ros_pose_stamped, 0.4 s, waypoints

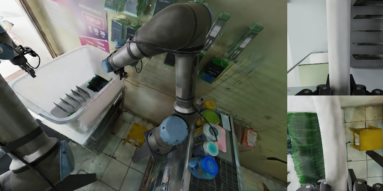R 583 -209 -11, 0 0 -100, -76 -65 0, 26. L 726 390 -6, 0 0 -100, -76 -65 0, 25. Camera -59 -40 663, 49 -36 -80, -37 -91 19
right_pose: {position: {x: 0.5826, y: -0.2087, z: -0.0108}, orientation: {x: 0.909, y: -0.417, z: 0.000, w: 0.002}}
right_gripper: {position: 0.0258}
left_pose: {position: {x: 0.7263, y: 0.3903, z: -0.0056}, orientation: {x: 0.909, y: -0.417, z: -0.001, w: 0.001}}
left_gripper: {position: 0.0254}

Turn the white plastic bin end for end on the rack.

right_pose: {position: {x: 0.5607, y: -0.2012, z: -0.0116}, orientation: {x: 0.897, y: -0.442, z: 0.000, w: 0.001}}
right_gripper: {position: 0.0001}
left_pose: {position: {x: 0.7380, y: 0.3900, z: -0.0036}, orientation: {x: 0.897, y: -0.443, z: 0.000, w: 0.001}}
left_gripper: {position: 0.0002}
